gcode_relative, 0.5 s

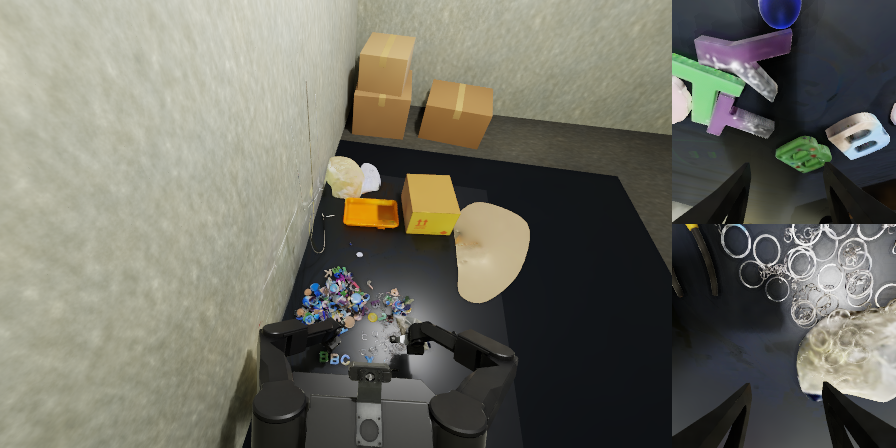R 346 -254 108, -1 -9 -100, 100 -1 -1, 53. L 342 135 45, -22 17 -96, -64 -77 1, 52. Camera -53 69 1472, 62 3 -79, 5 -100 0

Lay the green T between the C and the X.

T1 G91 G1 X0.0 Y0.0 Z0.0 A0.0 B0.0 C0.0 S53.2
T2 G91 G1 X21.2 Y-3.7 Z-1.9 A-2.8 B-2.5 C-20.4 S53.1
